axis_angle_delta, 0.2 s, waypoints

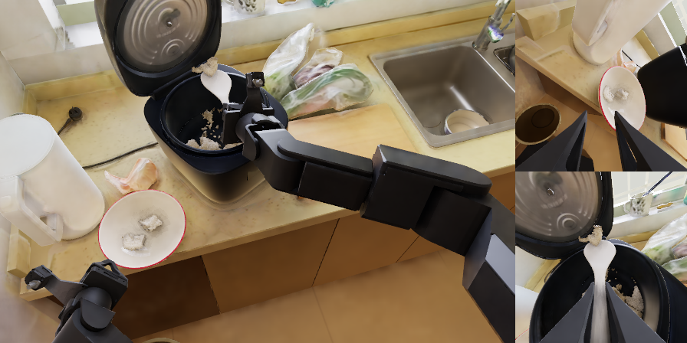R 642 -19 216, 93 21 -31, 12 -95 -29, 16. L 408 284 102, 78 0 -62, 42 -74 53, 40. Camera 113 71 773, 54 -15 -83, -27 -96 0

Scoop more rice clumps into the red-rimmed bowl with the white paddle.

right position: -0.6 -0.6 -0.1; rotation: -0.09 -0.21 0.97 5.1; gripper: 0.0
left rotation: -0.95 0.26 -0.14 0.1
